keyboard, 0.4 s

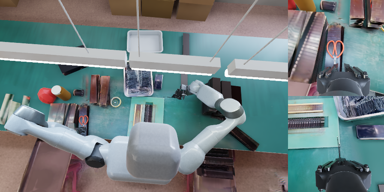R 255 1315 440, -41 91 4, 11 0 99, 4. L -472 1283 172, -5 94 34, 99 0 14, 21. Camera 1386, 1 95 32, 100 -1 0

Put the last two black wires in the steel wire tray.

R> a169 r1 w63 i4 q3 x4
